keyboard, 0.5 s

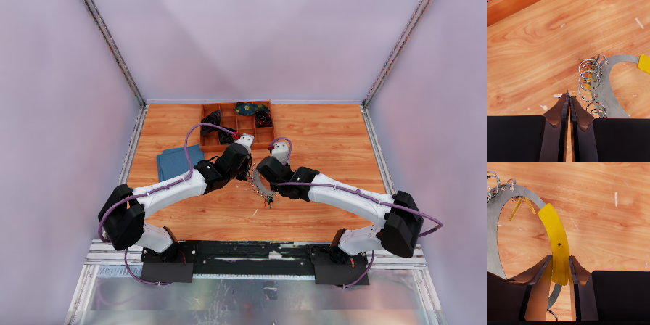R 111 802 402, -5 71 70, 99 -7 15, 18. L -3 800 447, 41 62 67, 89 -11 -45, 3. Camera 944, -1 86 51, 100 1 0

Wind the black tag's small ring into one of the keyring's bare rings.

R> x18 L> d4 s2 k2 e4 l2 x3
